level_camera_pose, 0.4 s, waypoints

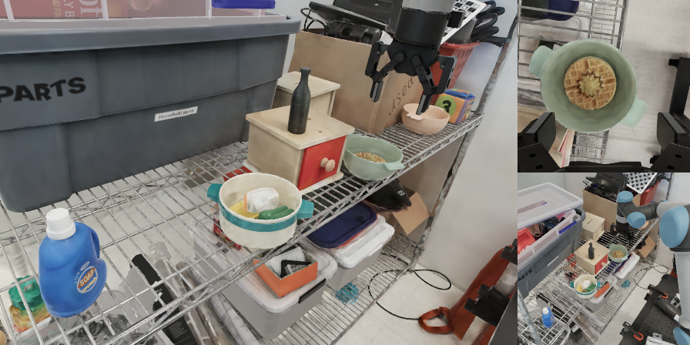R 271 195 605, 0 100 0, 78 0 -63, 75. Camera 356, 4 52 86, 100 -8 0
R568549401500600500578500437075

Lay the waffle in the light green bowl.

R568547401500600500578500438075
